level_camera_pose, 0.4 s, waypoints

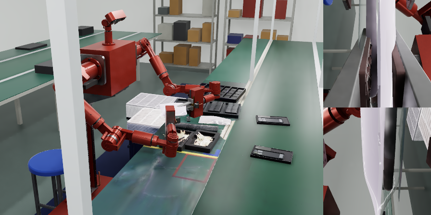R 34 689 1792, -5 0 100, 0 100 0, 71. L 99 689 1885, -75 0 -66, -1 -100 0, 9. Camera 841, 0 34 94, 100 0 0
R509672698495500600500600500071 L525672721425500434499400500009

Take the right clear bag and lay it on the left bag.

R508672698495500600500600500072 L547677729455517412491401486000
